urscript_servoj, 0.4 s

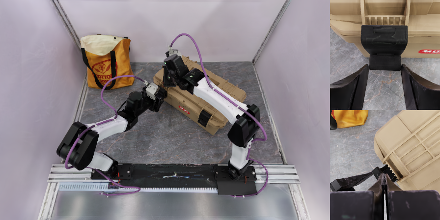R joints 42 107 106 -37 12 30, 387 38 253, 70 38 -61, 25 -92 -29, 0. L joints -30 82 36 29 8 4, 353 75 150, 76 -59 -28, -62 -79 -2, 50. Camera -166 9 954, 49 3 -87, 1 -100 -3
servoj([0.7380, 1.8726, 1.8452, -0.6464, 0.2179, 0.5238]) # right
rq_move(255) # right
servoj([-0.5278, 1.4336, 0.6361, 0.5077, 0.1339, 0.0687]) # left
rq_move(98) # left

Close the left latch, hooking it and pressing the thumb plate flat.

servoj([-0.5233, 1.4016, 0.6547, 0.5300, 0.1626, 0.0467]) # left
rq_move(120) # left
